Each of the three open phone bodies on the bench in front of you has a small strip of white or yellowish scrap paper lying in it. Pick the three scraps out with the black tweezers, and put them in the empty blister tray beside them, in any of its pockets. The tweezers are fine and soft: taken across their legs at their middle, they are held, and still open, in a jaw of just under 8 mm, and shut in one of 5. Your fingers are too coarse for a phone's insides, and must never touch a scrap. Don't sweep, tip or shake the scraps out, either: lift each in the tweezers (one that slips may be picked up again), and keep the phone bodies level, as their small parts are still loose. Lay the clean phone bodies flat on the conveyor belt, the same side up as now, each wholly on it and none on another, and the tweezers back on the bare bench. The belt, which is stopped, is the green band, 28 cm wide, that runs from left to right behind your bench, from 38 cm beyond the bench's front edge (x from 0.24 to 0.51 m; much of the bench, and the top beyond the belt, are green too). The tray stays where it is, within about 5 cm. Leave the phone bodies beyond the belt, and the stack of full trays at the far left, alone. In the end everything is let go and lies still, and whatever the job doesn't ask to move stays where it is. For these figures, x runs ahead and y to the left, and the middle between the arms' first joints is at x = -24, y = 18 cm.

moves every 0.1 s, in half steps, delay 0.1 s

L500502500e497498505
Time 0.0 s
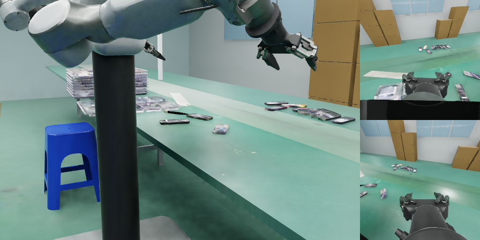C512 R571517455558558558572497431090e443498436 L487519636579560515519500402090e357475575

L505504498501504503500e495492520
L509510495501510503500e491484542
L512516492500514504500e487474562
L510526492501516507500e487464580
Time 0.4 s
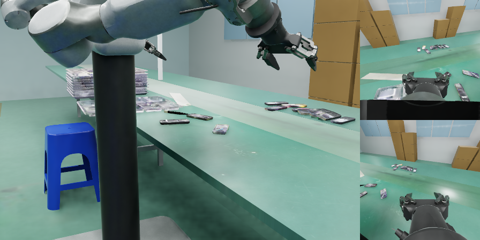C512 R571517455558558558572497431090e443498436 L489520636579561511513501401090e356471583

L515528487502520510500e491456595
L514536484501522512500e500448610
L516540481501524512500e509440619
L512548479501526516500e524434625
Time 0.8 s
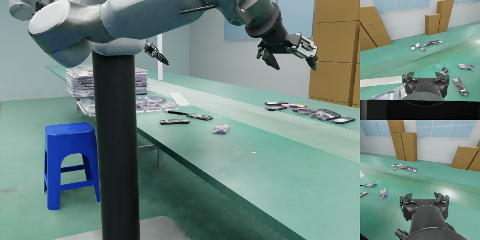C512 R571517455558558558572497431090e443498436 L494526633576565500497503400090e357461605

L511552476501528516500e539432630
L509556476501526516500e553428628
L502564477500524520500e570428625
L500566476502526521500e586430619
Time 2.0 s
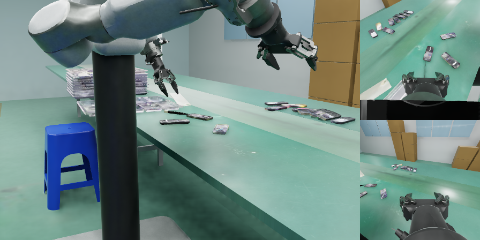C512 R571517455558558558572497431090e443498436 L497560619541588476449500414090e413427661

L496532494505510509500e574488512
L495526497504506506500e554492507
L496516498503504503500e531496504
L494508499e513500501
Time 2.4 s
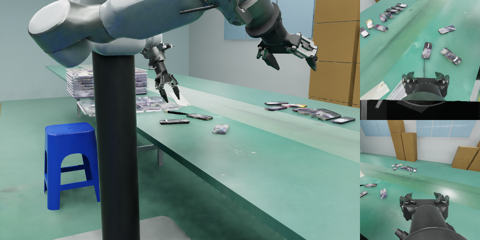C512 R571517455558558558572497431090e443498436 L497563619537590476445500416090e423425663

L496504500
L497502501
hold
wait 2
L499506502500500500460
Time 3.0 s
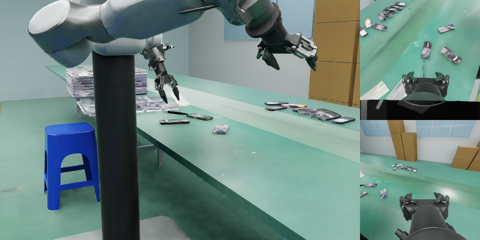C512 R571517455558558558572497431090e443498436 L497564618537590476445500416090e425425663

L502510501500498500460
L503512499500498500460
L505506498500500500460
L505506498500500500470
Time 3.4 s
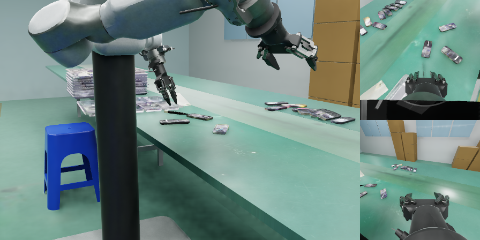C512 R571517455558558558572497431090e443498436 L497566619537590476446500416034e427426663

L507508499500498500483
L507510499500498500495
L505506498
L505506498
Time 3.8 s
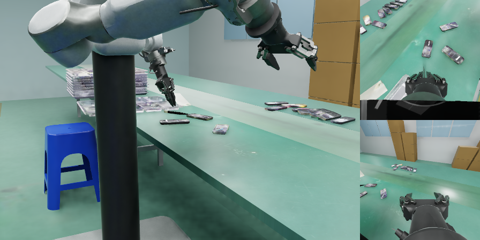C512 R571517455558558558572497431090e443498436 L498567619536590477447500415018e429427663

L505510498
L504510500
L503506499
L504506500
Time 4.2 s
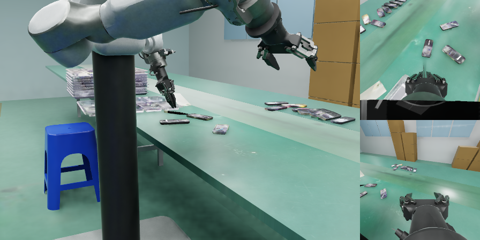C512 R571517455558558558572497431090e443498436 L498569619536590477447500415018e431428663

L505510498
L503510499
L503508499
L503508499
